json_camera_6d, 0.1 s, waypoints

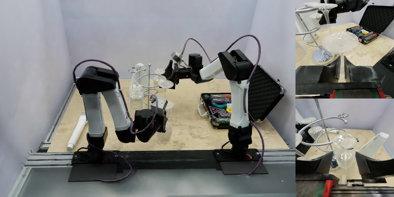R 67 -91 1227, -100 7 -5, -8 -57 82, 81. L 75 88 1061, 49 -45 75, 87 26 -42, 12. Camera 761, 1 -85 -53
{"right": {"position": [0.067, -0.091, 1.227], "rotation": [-0.028, -0.820, -0.572, -0.080, -0.569, 0.819], "gripper": 0.081}, "left": {"position": [0.075, 0.088, 1.061], "rotation": [0.012, -0.855, -0.518, 0.871, 0.264, -0.415], "gripper": 0.012}}

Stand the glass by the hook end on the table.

{"right": {"position": [0.062, -0.093, 1.226], "rotation": [-0.022, -0.817, -0.576, -0.066, -0.574, 0.816], "gripper": 0.082}, "left": {"position": [0.076, 0.091, 1.063], "rotation": [0.018, -0.858, -0.514, 0.867, 0.269, -0.420], "gripper": 0.000}}
